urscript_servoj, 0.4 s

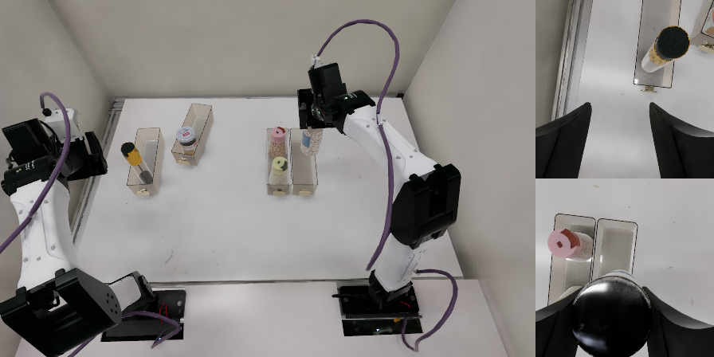R joints 22 104 97 -39 13 12, 450 -152 216, 72 5 -69, 8 -100 0, 57. L joints 27 68 65 -39 13 11, 300 429 231, 75 14 -65, 18 -98 0, 64. Camera -131 -2 849, 52 -2 -85, -2 -100 1
servoj([0.3850, 1.8151, 1.6873, -0.6755, 0.2295, 0.2165]) # right
rq_move(106) # right
servoj([0.4740, 1.1896, 1.1315, -0.6753, 0.2270, 0.1938]) # left
rq_move(88) # left

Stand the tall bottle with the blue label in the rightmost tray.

servoj([0.4146, 1.8181, 1.7223, -0.6704, 0.2794, 0.2487]) # right
rq_move(154) # right
rq_move(86) # left
